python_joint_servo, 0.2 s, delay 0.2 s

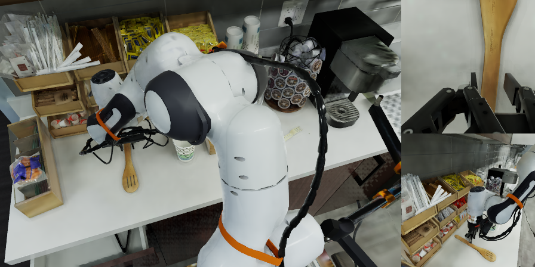R joints 4 27 19 -118 -15 144 38, 542 237 50, 0 0 -100, 8 100 0, 39. Camera -100 158 904, 58 -19 -79, -30 -95 1
arm.servo_j([0.077, 0.476, 0.332, -2.064, -0.269, 2.519, 0.656])
arm.gripper.move(0.039)

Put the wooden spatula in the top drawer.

arm.servo_j([0.096, 0.545, 0.314, -2.043, -0.306, 2.565, 0.685])
